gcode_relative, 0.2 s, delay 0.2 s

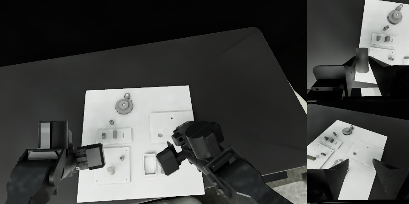R 342 -111 106, 65 22 -73, 32 -95 -1, 61. L 354 192 98, 37 0 -93, -2 -100 0, 29. Camera 154 7 758, 44 -10 -89, -21 -98 0

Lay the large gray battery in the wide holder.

T1 G91 G1 X7.8 Y-51.1 Z0.8 A0.2 B0.0 C-6.7 S60.7
T2 G91 G1 X-11.6 Y-52.5 Z0.1 A-0.2 B0.6 C-2.1 S22.5
